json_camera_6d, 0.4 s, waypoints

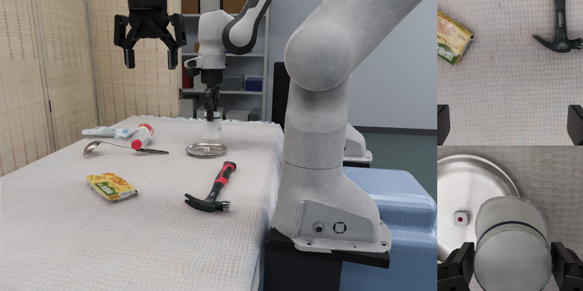R -22 -104 1229, 0 96 29, 19 -28 94, 55. L -136 -161 733, 0 96 29, 95 9 -29, 85. Camera 372, 0 -96 -29
{"right": {"position": [-0.022, -0.104, 1.229], "rotation": [-0.981, -0.060, 0.184, 0.194, -0.280, 0.940], "gripper": 0.055}, "left": {"position": [-0.136, -0.161, 0.733], "rotation": [0.302, -0.275, 0.913, 0.953, 0.086, -0.290], "gripper": 0.085}}

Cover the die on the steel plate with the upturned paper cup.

{"right": {"position": [-0.040, -0.078, 1.185], "rotation": [-0.980, -0.058, 0.189, 0.197, -0.281, 0.939], "gripper": 0.055}, "left": {"position": [-0.136, -0.161, 0.733], "rotation": [0.302, -0.275, 0.913, 0.953, 0.085, -0.290], "gripper": 0.085}}
